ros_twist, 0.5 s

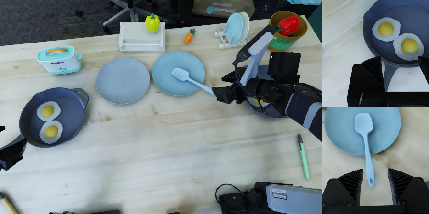R 376 -215 87, 61 45 -65, 61 -79 2, 46. L 272 433 107, 72 -38 -58, -55 -82 -14, 69. Camera 58 25 655, 41 -5 -91, -13 -99 0

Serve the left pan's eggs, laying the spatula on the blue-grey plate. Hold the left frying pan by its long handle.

right_twist: {linear: {x: 0.002, y: -0.001, z: -0.003}, angular: {x: 0.00, y: 0.02, z: 0.03}}
right_gripper: {position: 0.046}
left_twist: {linear: {x: 0.001, y: 0.060, z: -0.023}, angular: {x: 0.08, y: 0.19, z: -0.21}}
left_gripper: {position: 0.067}
